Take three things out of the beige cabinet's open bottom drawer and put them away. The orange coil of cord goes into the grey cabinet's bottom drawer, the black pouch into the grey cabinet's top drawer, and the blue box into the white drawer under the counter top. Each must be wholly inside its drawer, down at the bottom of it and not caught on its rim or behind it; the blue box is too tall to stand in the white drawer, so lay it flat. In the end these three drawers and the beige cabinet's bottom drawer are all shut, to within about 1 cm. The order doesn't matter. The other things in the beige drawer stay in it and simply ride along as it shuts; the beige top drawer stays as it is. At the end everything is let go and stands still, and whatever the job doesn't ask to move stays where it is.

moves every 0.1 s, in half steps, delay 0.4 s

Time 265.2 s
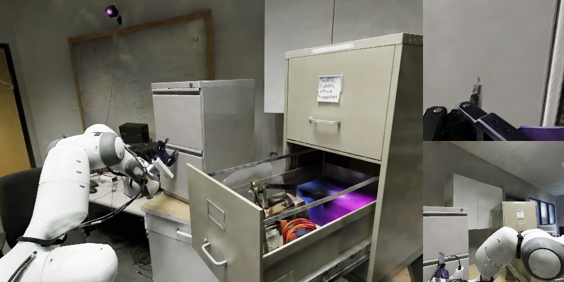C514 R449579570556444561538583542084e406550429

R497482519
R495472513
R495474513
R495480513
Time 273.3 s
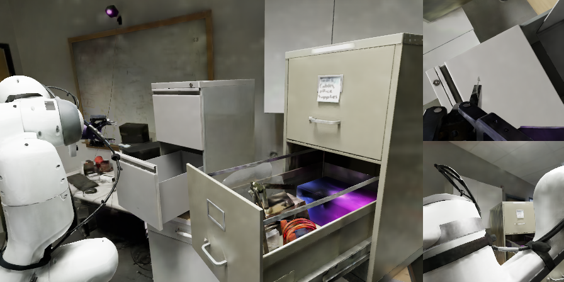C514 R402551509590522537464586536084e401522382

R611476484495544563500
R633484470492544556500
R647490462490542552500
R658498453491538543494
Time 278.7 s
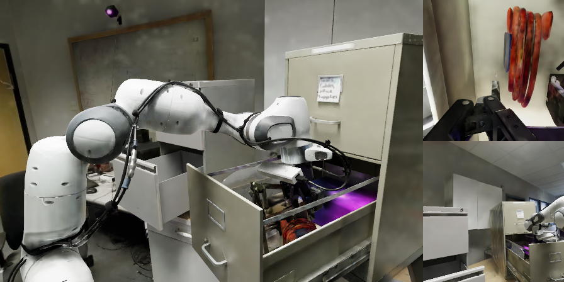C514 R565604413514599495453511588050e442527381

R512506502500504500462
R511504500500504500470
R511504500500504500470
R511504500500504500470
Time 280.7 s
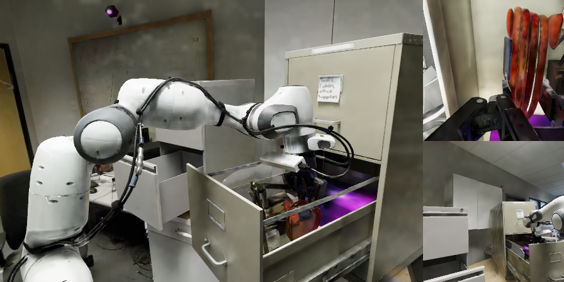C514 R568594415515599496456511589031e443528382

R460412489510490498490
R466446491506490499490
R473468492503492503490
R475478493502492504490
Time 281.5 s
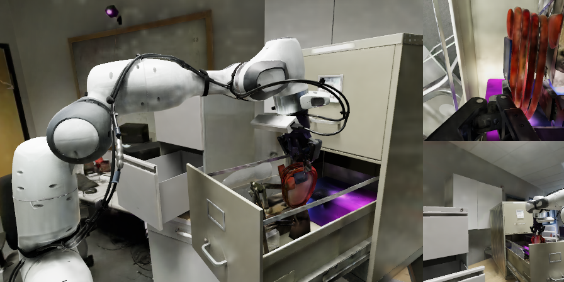C514 R564567416522597507454504588031e437525376

R489486494
R495494498
hold
R501506502
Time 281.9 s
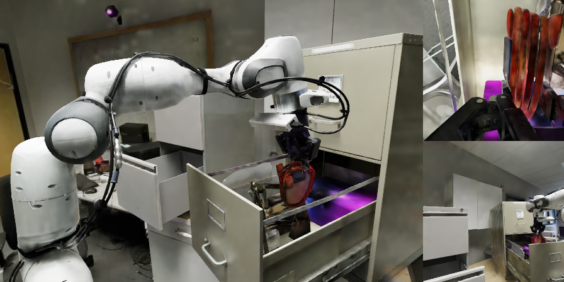C514 R562566415521598507452504587031e436524375

R503508501
R503508501
R503508501
R503506501
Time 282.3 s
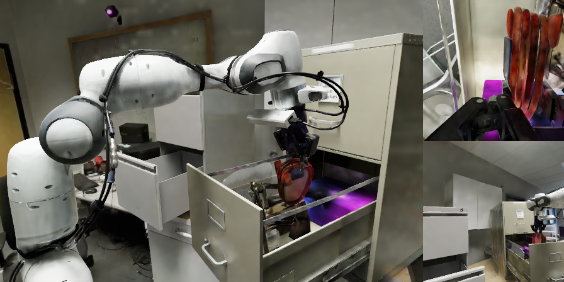C514 R560563415521598508451503587031e435524374

R504504500
R504500500
R504500500
R504498500
R504498500
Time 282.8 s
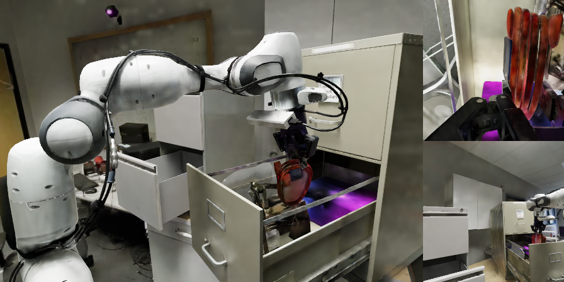C514 R560564415520598508451503587031e435524374

R490474517501500497490
R475450533503498497490
R451412558506496493490
R426380576508496494490
R402372591509496496490
R387378597507496497490
R380408605504494500490
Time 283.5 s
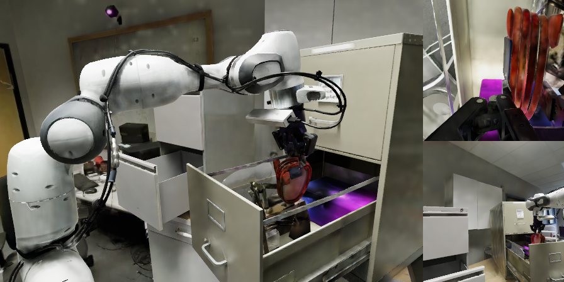C514 R560562417521597509450503586031e434524374

R375438609501492502490
R374470612498490505490
R375488613496490506490
R377498613496490506490
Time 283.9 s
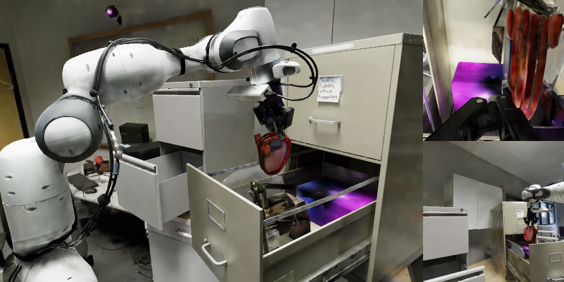C514 R549547431524596515446500584031e431523374

R376500611496488506490
R375502609496488506490
R374502607496488506490
R375502609498490505490
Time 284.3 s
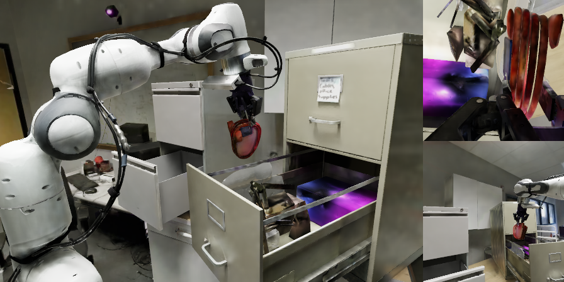C514 R528540453520596520439496579031e427522375

R377502613498490505490
R378502616498490505490
R383502621498488505490
R384508625496490506490
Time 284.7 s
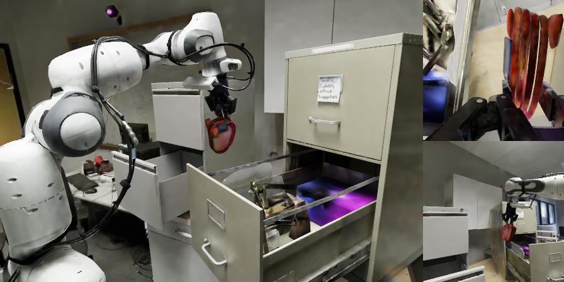C514 R509540472515596522432494573031e424522377

R385514626497492508490
R387526626496494506490
R389536625494496507490
R390548624493500505490
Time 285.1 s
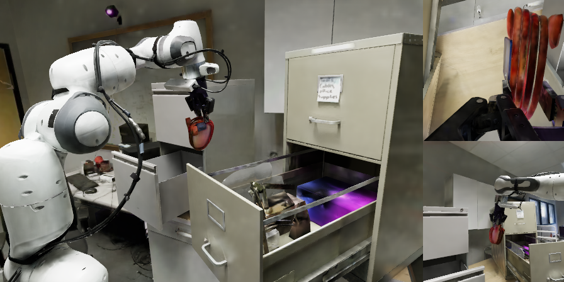C514 R490541490511597523427492568031e423523382

R394556622493502503490
R402570617492504501490
R410578613491506500490
R422594606492508497490
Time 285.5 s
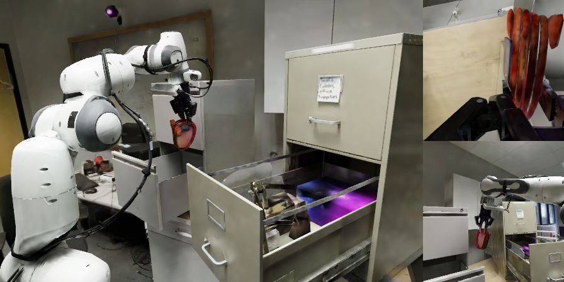C514 R471546509507597522423491563031e423526392

R431608602494508496490
R447626589493508494490
R459638577493508494490
R477650558495508493490
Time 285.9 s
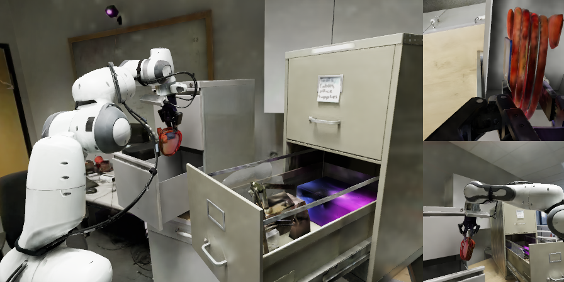C514 R455557524504598519423491563031e422530403

R489660540496508495490
R499666522496506495490
R502668510494506496490
R503660503496506495490
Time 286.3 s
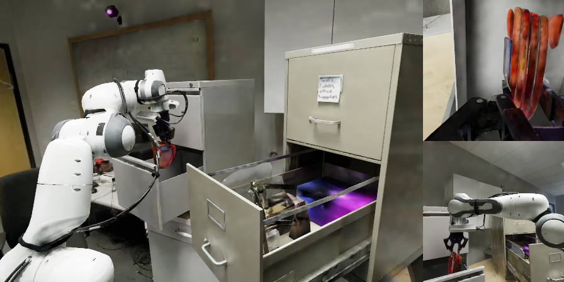C514 R444576538505599514424495564031e420537414

R503654501496504495490
R501616497498504494490e512508508
R501580493e512504502
R501548493
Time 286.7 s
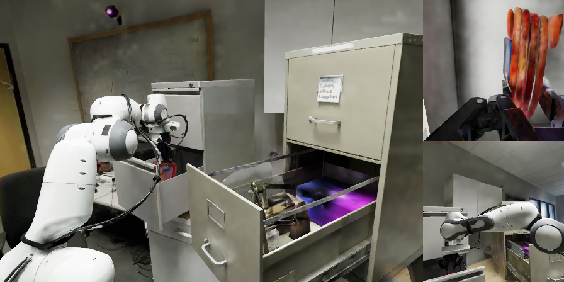C514 R442602545506599511425497566031e420541419

R503530492
R503514492
R503504492
R500502491
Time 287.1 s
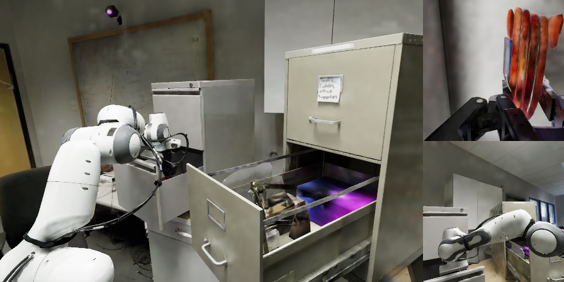C514 R442626546507599508425500567031e421544422

R500502491
R500502491
R500502489
R500502491
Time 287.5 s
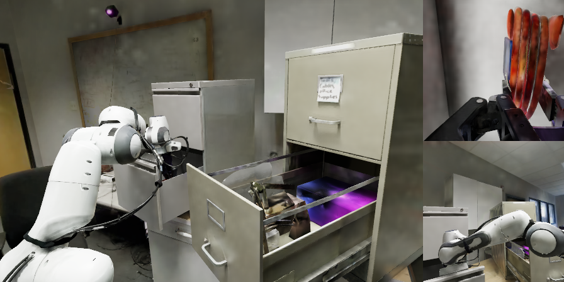C514 R442628546508599509425500567031e421544422

R500502491
R499502492
R499502494
R500502496
